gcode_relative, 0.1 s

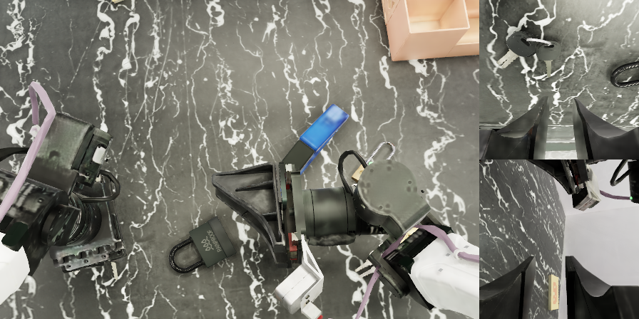R 273 14 127, 3 100 -8, 27 7 96, 28. L 223 166 68, 6 -5 -100, 18 -98 6, 20. Camera 160 10 750, 24 -3 -97, -10 -100 1

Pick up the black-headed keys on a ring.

T1 G91 G1 X-1.8 Y-0.1 Z0.6 A0.2 B-0.9 C0.4 S26.8
T2 G91 G1 X0.7 Y-0.4 Z-1.1 A-0.3 B-0.5 C0.0 S20.2
